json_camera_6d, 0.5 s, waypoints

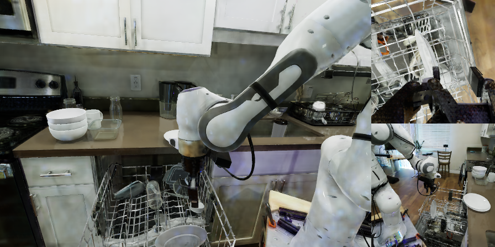R 30 240 570, 4 96 28, -11 28 -95, 40. Camera 419, 6 -94 -34
{"arm": {"position": [0.030, 0.240, 0.570], "rotation": [0.992, -0.009, -0.122, -0.115, 0.282, -0.953], "gripper": 0.040}}

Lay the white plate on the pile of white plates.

{"arm": {"position": [-0.003, 0.310, 0.623], "rotation": [0.983, 0.000, 0.183, 0.179, 0.211, -0.961], "gripper": 0.040}}
